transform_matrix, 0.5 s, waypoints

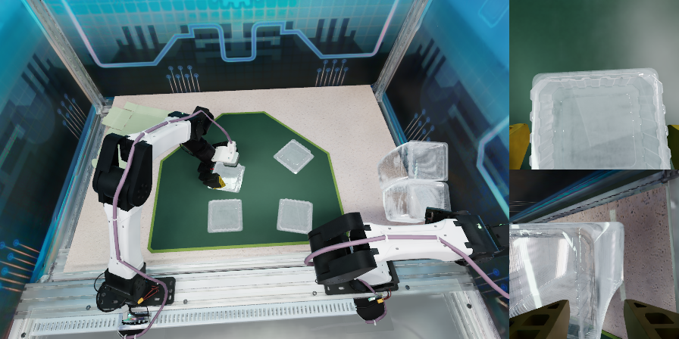R 104 -471 144, 60 -27 -76, -76 13 -64, 36. L 348 59 51, -17 -54 -83, -96 29 1, 92. Camera -136 -6 824, 53 -3 -85, -6 -100 0
right matrix: -0.268 -0.757 0.596 0.104 -0.955 0.126 -0.269 -0.471 0.129 -0.641 -0.757 0.144; gripper: 0.036
left matrix: -0.241 -0.956 -0.170 0.348 -0.791 0.295 -0.536 0.059 0.562 0.005 -0.827 0.051; gripper: 0.092

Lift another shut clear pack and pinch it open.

right matrix: -0.234 -0.754 0.614 0.112 -0.967 0.117 -0.225 -0.463 0.097 -0.647 -0.756 0.218; gripper: 0.076
left matrix: -0.244 -0.955 -0.165 0.348 -0.786 0.295 -0.544 0.059 0.568 -0.003 -0.823 0.051; gripper: 0.093
